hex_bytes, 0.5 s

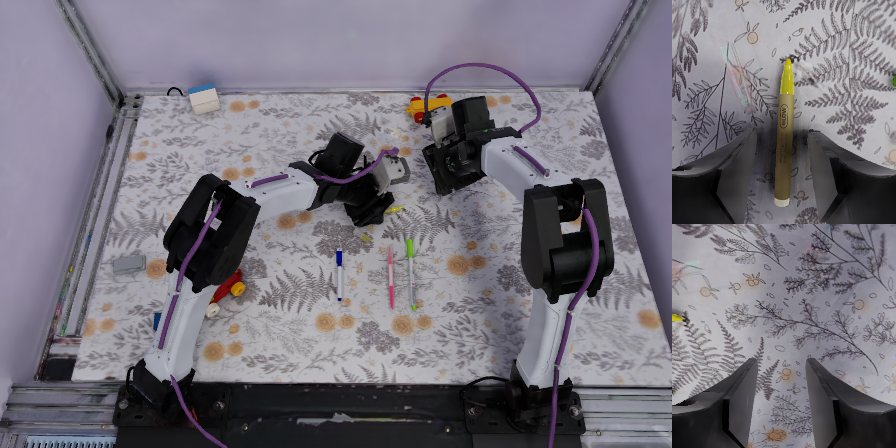R 203 917 618, -21 87 45, 89 -2 45, 38. L 60 959 586, 70 68 20, 27 1 -96, 38. Camera 978, -2 87 50, 100 3 0

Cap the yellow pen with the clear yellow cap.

8008008008008008008E07FF80880080381A8098EB
